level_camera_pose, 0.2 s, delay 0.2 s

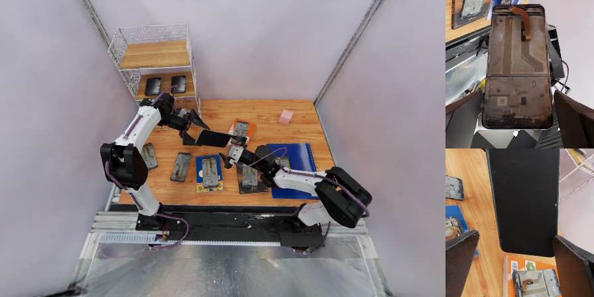R 6 664 410, -86 3 51, 40 -59 70, 83. L -92 609 424, 86 51 -4, 47 -75 46, 76. Camera 864, -1 86 51, 100 1 0
R501666352414503551540441570083 L477652356586551496547425546076

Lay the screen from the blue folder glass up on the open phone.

R499663356415496553544438565084 L477652356586551495547424545062
